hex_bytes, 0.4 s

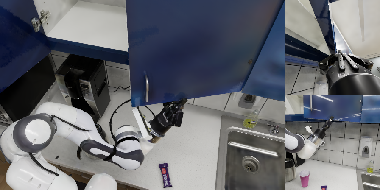R 152 689 569, 54 -82 17, 32 2 -95, 0. Camera 1270, 0 76 66, 100 0 0

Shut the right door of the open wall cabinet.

7755F985C89B7E68E0FFD
